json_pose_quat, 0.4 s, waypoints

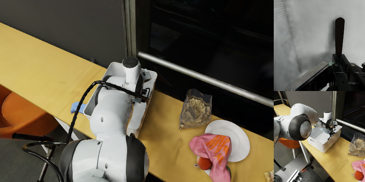R 773 250 44, 19 1 -98, -2 100 1, 10. Camera 231 -3 918, 53 24 -81, 41 -91 -1
{"arm": {"position": [0.773, 0.250, 0.044], "rotation": [0.093, -0.010, 0.996, 0.006], "gripper": 0.010}}

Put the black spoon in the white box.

{"arm": {"position": [0.782, 0.254, 0.044], "rotation": [0.102, -0.002, 0.995, 0.001], "gripper": 0.000}}
